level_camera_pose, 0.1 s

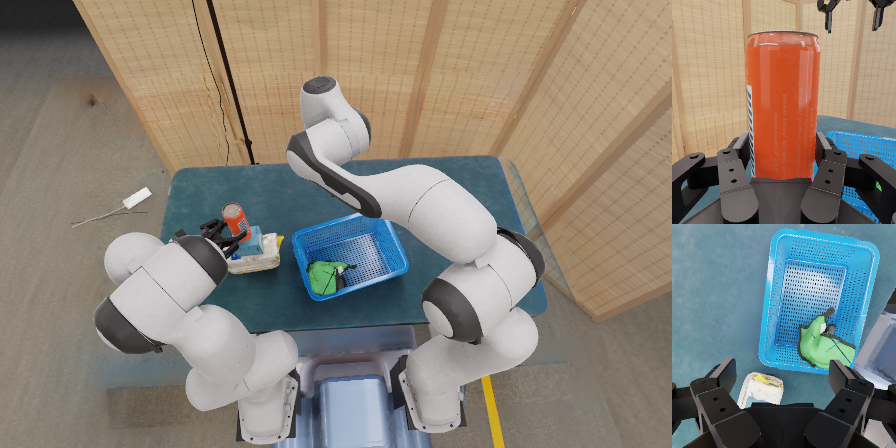R -29 824 615, 2 100 0, 44 -1 -90, 80. L -308 973 559, 76 1 65, 65 0 -76, 54. Camera 1238, 0 86 50, 100 0 0
R493706404502600500544499410080 L423743390576501565565500424054

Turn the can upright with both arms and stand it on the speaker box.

R492706403501600500544500410080 L422748390579501562562501421040
